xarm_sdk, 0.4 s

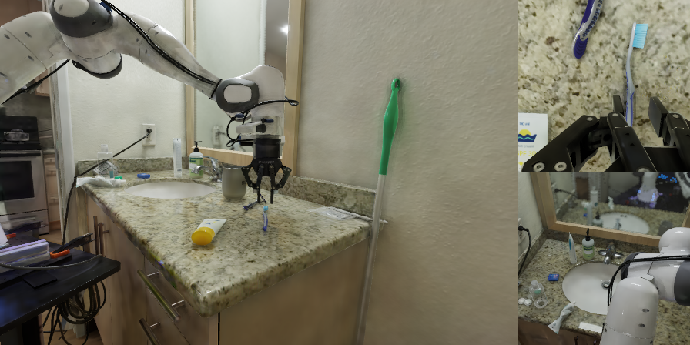R 378 -601 52, -5 -3 -100, 39 -92 0, 32. Camera -269 -847 228, 91 38 -15, 39 -92 3
arm.set_servo_cartesian([378.5, -601.4, 51.8, 179.7, 3.4, 23.0])
arm.set_gripper_position(307)

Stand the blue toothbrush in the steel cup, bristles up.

arm.set_servo_cartesian([373.4, -605.7, 47.5, 179.5, 4.4, 23.1])
arm.set_gripper_position(300)
